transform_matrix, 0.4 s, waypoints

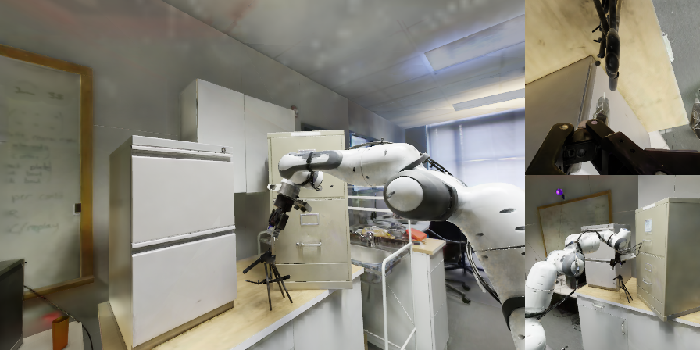R 712 -6 475, 18 39 -90, -92 38 -1, 72. Camera 38 527 682, 80 -60 5, -59 -80 -4
matrix: -0.341 -0.923 0.176 0.712 -0.835 0.384 0.394 -0.006 -0.431 -0.013 -0.902 0.475; gripper: 0.072

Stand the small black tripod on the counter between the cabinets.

matrix: -0.369 -0.914 0.167 0.660 -0.828 0.405 0.387 0.005 -0.421 0.005 -0.907 0.505; gripper: 0.082
